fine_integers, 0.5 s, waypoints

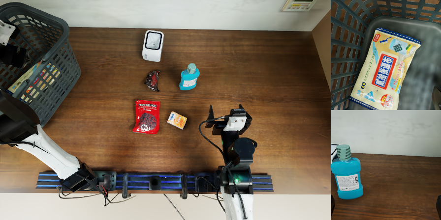R 243 -243 182, 100 1 -9, 2 -100 4, 96. L 408 507 234, 45 8 -89, -20 -96 -19, 95. Camera -29 -26 843, 37 -1 -93, 1 -100 1
24322,-24321,18210,23024,576,21123,9561,40846,50684,23414,-28995,3598,-6725,9527

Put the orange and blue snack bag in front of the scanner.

24323,-24316,18214,23020,562,21144,9558,40065,51758,10795,-28907,8623,-4656,9557
